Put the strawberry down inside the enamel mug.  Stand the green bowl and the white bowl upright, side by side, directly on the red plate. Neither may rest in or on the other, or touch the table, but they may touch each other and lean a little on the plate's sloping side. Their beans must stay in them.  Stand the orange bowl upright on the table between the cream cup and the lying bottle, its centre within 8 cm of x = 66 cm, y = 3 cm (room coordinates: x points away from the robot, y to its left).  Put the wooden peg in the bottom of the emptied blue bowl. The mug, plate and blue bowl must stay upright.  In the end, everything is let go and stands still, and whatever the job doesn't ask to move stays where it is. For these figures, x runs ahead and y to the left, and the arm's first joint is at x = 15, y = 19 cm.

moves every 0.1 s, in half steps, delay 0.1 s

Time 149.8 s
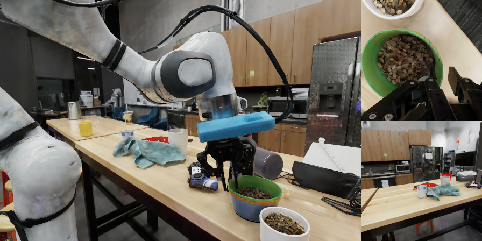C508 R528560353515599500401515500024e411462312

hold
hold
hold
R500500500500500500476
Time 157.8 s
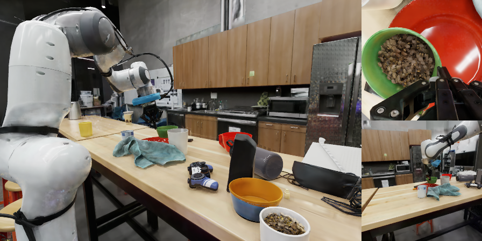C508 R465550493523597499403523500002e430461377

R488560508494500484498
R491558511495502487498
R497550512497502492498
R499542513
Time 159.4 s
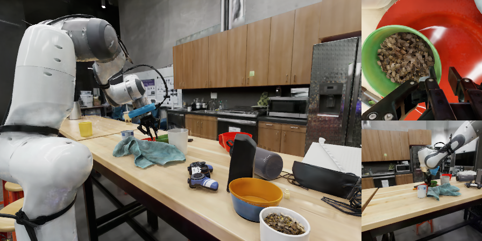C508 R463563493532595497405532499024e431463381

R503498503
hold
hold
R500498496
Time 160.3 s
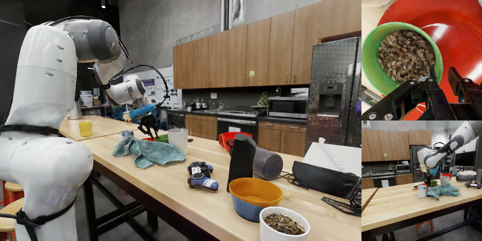C508 R463563494533594496405533499024e431464382

hold
R501484498
R501468498
R504434486
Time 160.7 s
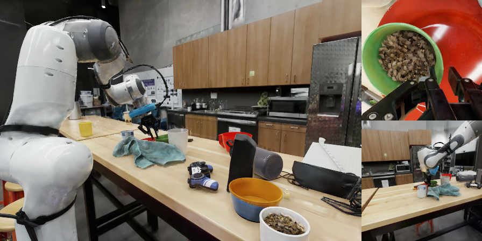C508 R463562494533594496405533500024e431463382

R507404475
R521394433502498505500
R534396395503496508500
R548416359501496512500
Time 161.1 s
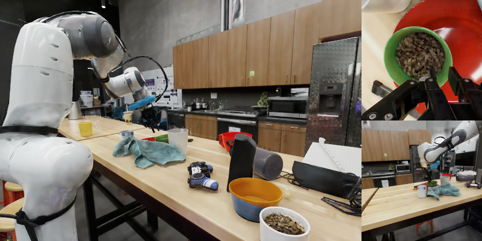C508 R466550491534594496406534501024e429461377

R555438334501496512500
R555458321501496512500
R549472318504496511500
R546482319504496511500
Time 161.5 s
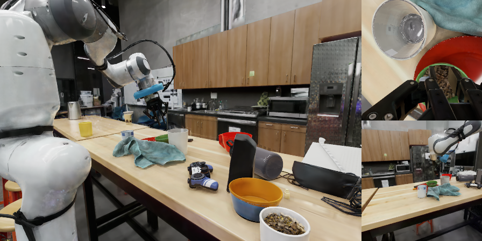C508 R477539472531595494405531501024e425456361

R545488323506494511500
R547492328508494510500
R547494333510494511500
R548496335511494509500
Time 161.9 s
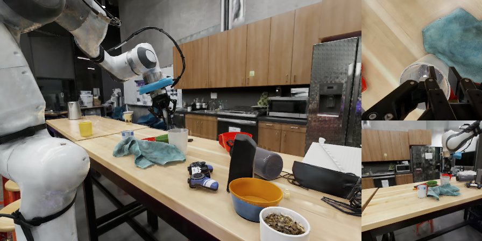C508 R487536446528596492404528501024e418454344

R546498339511494509500
R545500342512494508500
R545502342512494508500
R547502343510494507500
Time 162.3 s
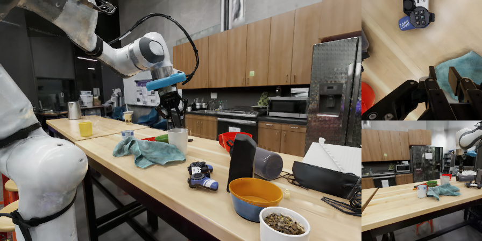C508 R497534422523597493403524502024e412456330

R549502342511492505500
R552502341507492503500
R552504341507492503500
R551506343505494502500
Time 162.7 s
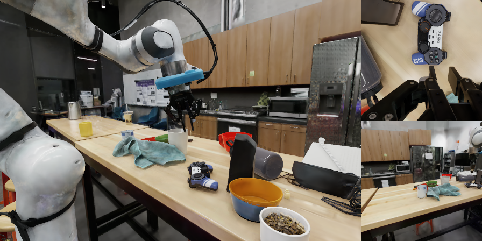C508 R507534399520598496402520503024e407459319

R552508346505494502500
R551514348505494504500
R551518352505492504500
R547524367505492502500
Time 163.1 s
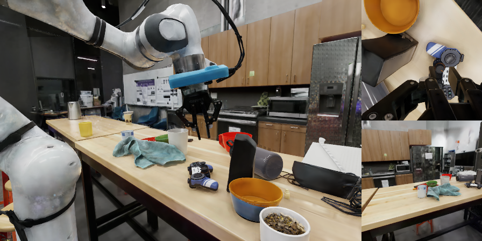C508 R517535375517599497402517503024e404462314

R545526382504494502500
R538530412504494500500
R536534435503494497500
R527532464502494495500
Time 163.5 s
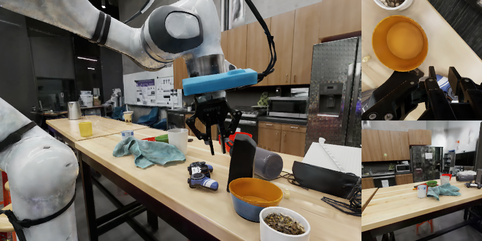C508 R522540356513599498401513503024e403463312

R522532481502494495500
R515524496502494495500
R511518500502494495500
R508510501503494493500
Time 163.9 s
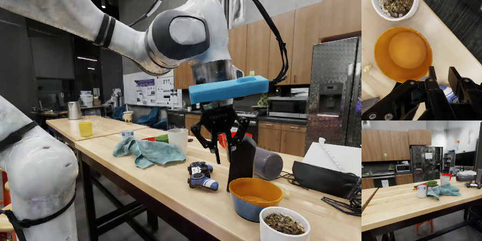C508 R524543353513599498401513503024e404463312

R508508501503494493500
R508506501503494493500
R506506501503494493500
R504504502502496495500
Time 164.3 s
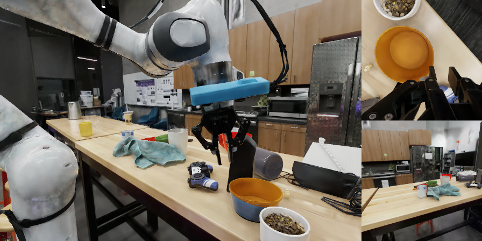C508 R525544353514599498401514502024e404463313

hold
hold
R497498503
R497496503
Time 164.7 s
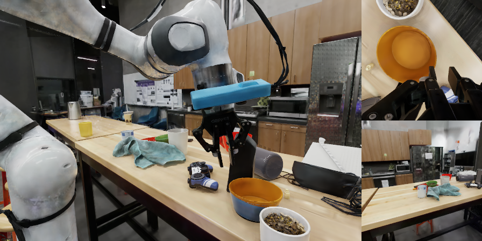C508 R526545353515599499401516501024e404463313

R497496503
R497496501
hold
hold
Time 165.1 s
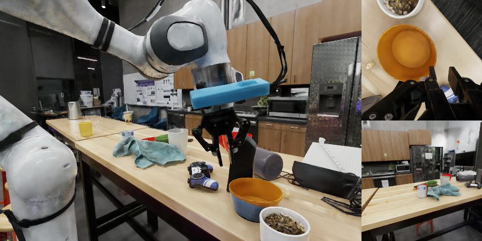C508 R526544353516599500401516500024e403463313

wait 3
R503518499
R505534498
R512556499
R517570497
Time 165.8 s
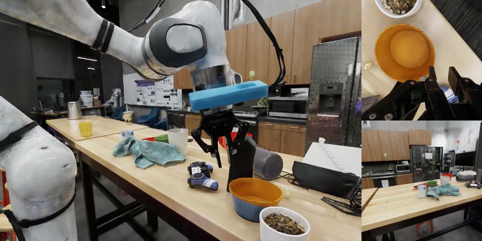C508 R525546353516599500401516500024e403463313

R520574494
R522572495
R521560496
R519550497
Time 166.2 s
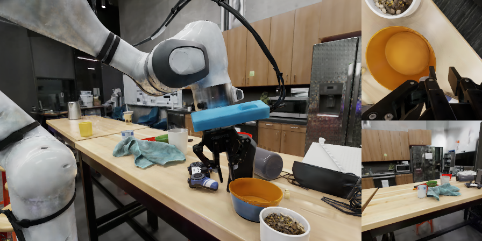C508 R526555353516599500401516501024e406461314

R518536499
R516528498
R514518498
R513512499
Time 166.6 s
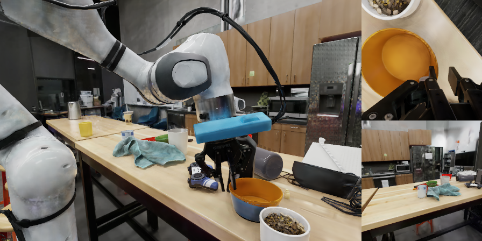C508 R527561353516599500401516501024e409460317

R512508499
R512506499
R512506499
R512506499
R511506500
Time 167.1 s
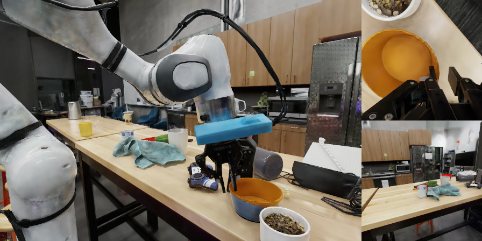C508 R527561353516599500401516501024e409460317

R508504501
R506500501
R507496499
R505496498
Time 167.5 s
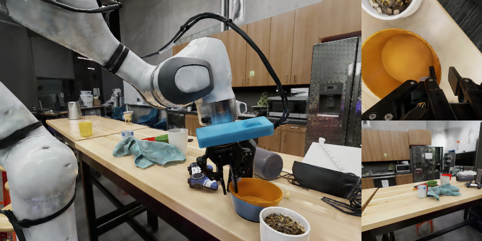C508 R528562353516599500401516501024e411460317

R503496497
hold
hold
hold
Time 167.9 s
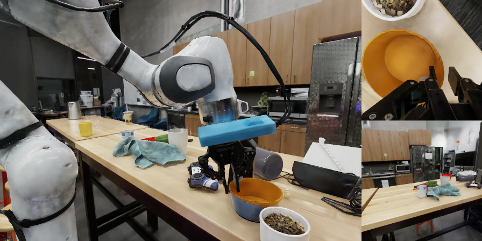C508 R529562353516599500401516501024e411460317

hold
R497500501502500501476
R497500501502500501476
R497500501502500501479
R497500501500498500488
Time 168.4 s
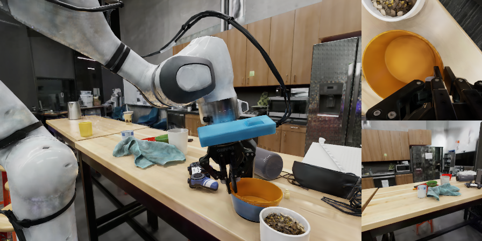C508 R529562352516599500401516501007e411460317

hold
hold
hold
hold
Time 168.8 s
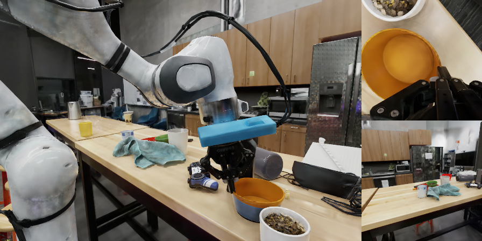C508 R529562353516599500401516500002e411460317

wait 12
R496484498
R495466496
R495428491
R499394488
R497354483
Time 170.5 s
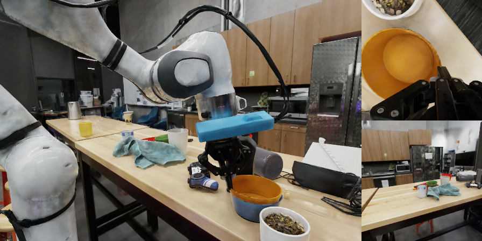C508 R527558353515599500401515499002e409461315

R493332481
R452342498503498499498
R417362518504494500498
R379406540504488500498
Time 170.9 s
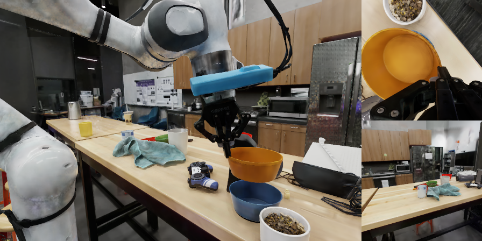C508 R524536350516599498401516499002e401465310

R354442555504486500498
R354474581504486500498
R360494601505488498498
R397502631505492498498
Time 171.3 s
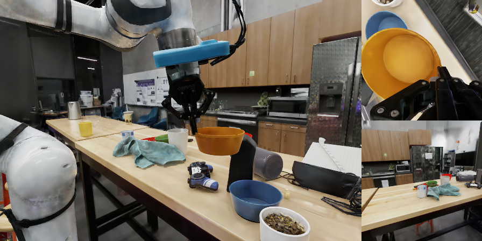C508 R502526360516599500402516488002e389473303

R433502654504492500498
R478502670504492502498
R515500680504492502498
R548502686503492503498
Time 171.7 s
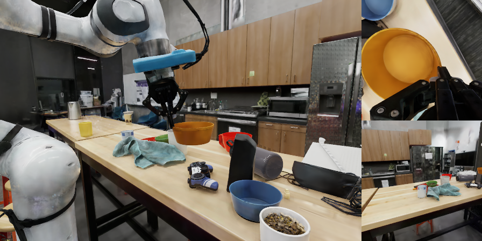C508 R493526381519598503404519481002e391473303

R569502687502494505498
R580516687500494504498
R584532687500494504498
R577562671498494504498
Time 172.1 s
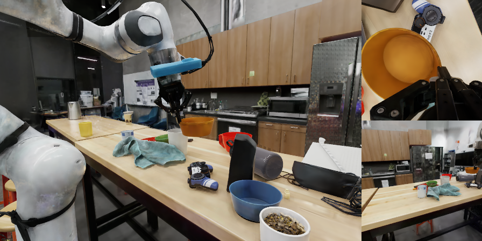C508 R499527401519598505405520474002e403464311

R569584654498494504498
R556604624500496504498
R547614600500496504498
R537612574503496503498
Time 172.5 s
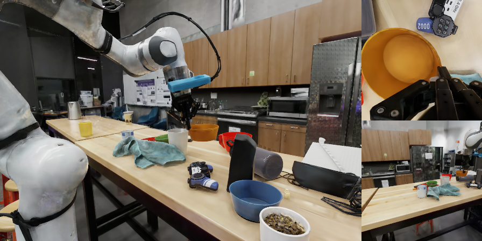C508 R507540421519598504407519468002e416456329

R528608554503496503498
R520598538505498504498
R512590527505498504498
R510576522505500502498
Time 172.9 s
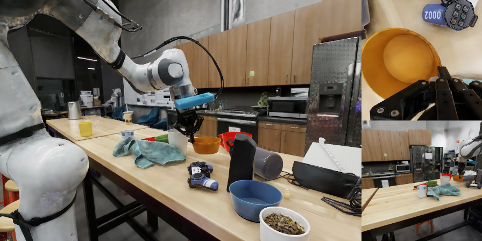C508 R510553426518598504408519466002e422454337

R507566519505500502498
R505552518505500502498
R506540516
R506528516
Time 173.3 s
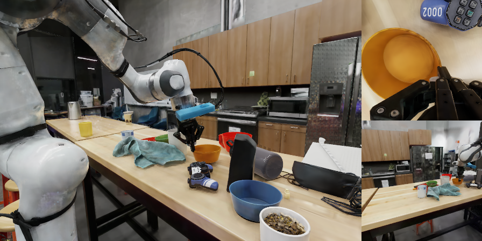C508 R510561426518598504408518466002e424454341

R506520516
R507516514
R507514514
R506514511504502502522
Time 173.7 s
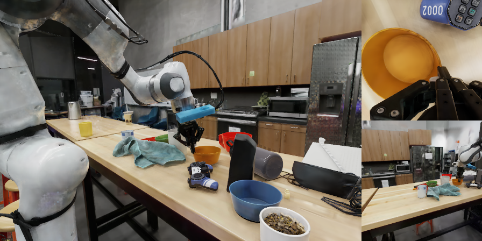C508 R510562427518598505408519466002e425454342

R505510509501502503522
R502506505501500503520
R502500505500500500511
R503496503
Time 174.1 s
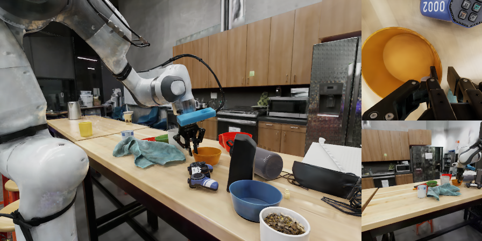C508 R511564428517598506407518467023e426454343

R504494502
R502496501
hold
hold
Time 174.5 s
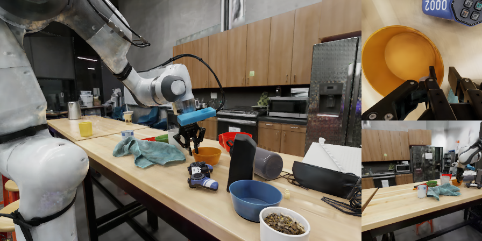C508 R511564428517598507408518467024e426454343

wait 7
R501484498
R501466498
R503428493499504502500
R508392486
R526366461500514504507
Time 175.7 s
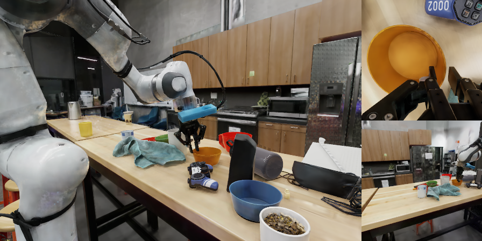C508 R512560428517598505407518467024e425454342

R546356437500522504507
R569370410501530507505
R588390393500532509500
R598416384501534512500
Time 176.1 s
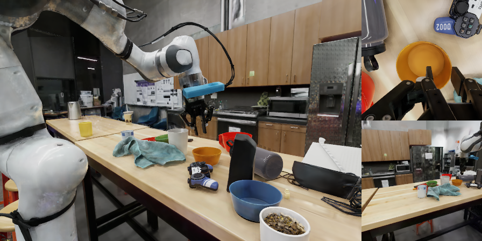C508 R520540420516599503404516476031e423454338

R604432382501532512500
R609448385501530512500
R612458388501530512500
R617464392502528514500
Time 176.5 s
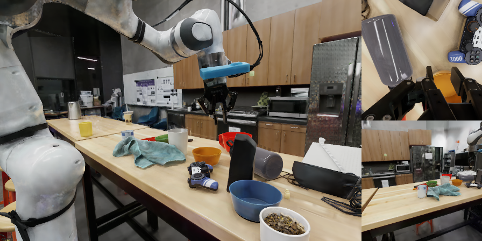C508 R535528401513599500401513494031e425454337

R618468393502528514500
R624472391502528514500
R626476390501528512500
R624512396501528512500
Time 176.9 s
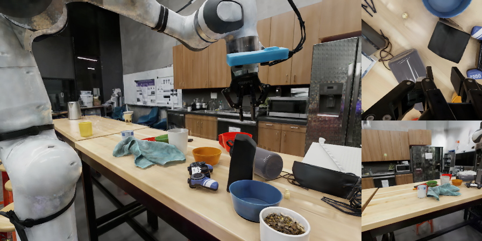C508 R551523382508600499401508510031e433455343

R619544402501528512500
R597588425501526512500
R577614445502524510500
R555620470503520508500
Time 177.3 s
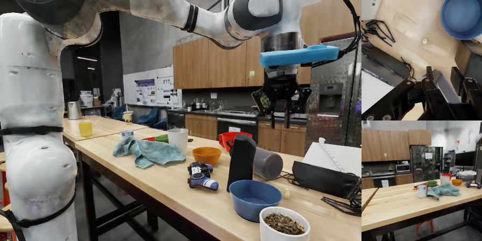C508 R565529367503600499403503526031e444458352

R542614486503516503500
R529594493504512500500
R519578497505508498500
R512556499508506497500
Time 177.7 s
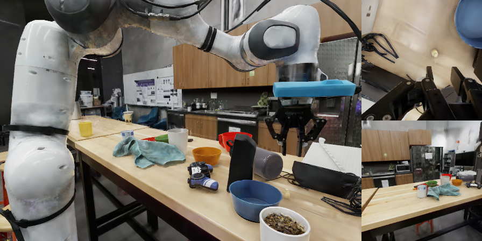C508 R571546364498600497405500533031e453461358

R506540501508504497500
R504522500508502497500
R504512502509502495500
R504506502507502494500
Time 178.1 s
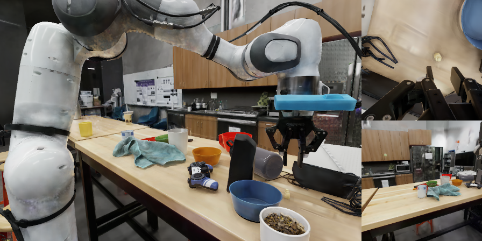C508 R571552364498600497406499534031e455463359

R504506502507502494500
R502504501508502497500
R502504501508502497500
R500504500506500496500
